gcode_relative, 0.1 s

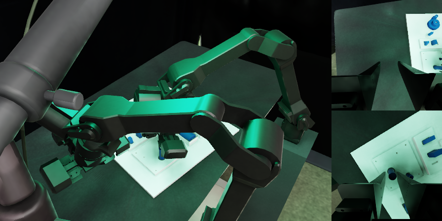R 274 92 50, 12 17 -98, 78 -63 -2, 25. L 339 306 133, 47 -9 -88, -20 -98 0, 40. Camera -68 533 652, 46 -62 -63, -80 -60 0

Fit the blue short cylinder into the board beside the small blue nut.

T1 G91 G1 X0.1 Y-0.4 Z3.9 A0.0 B0.0 C0.0 S25.9
T2 G91 G1 X0.0 Y0.0 Z0.0 A0.0 B0.0 C0.0 S39.5
